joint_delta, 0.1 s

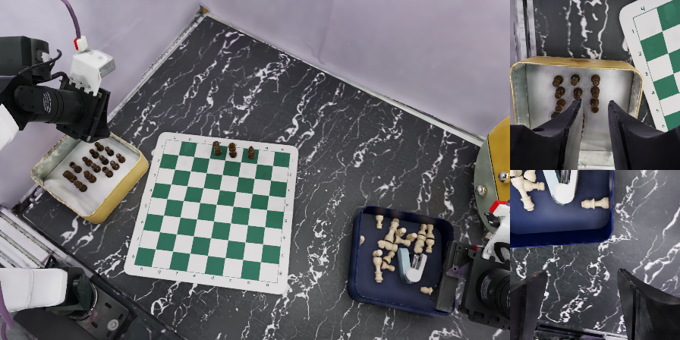R joints 7 100 88 -61 -4 -9, 355 -253 157, 31 10 -95, 31 -95 0, 69. L joints 33 83 65 -44 17 26, 284 456 140, 55 1 -84, 6 -100 2, 25. Camera 143 -8 768, 33 22 -92, 54 -84 -1

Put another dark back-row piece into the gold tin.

R500500500500500500501 L341591597543371315499
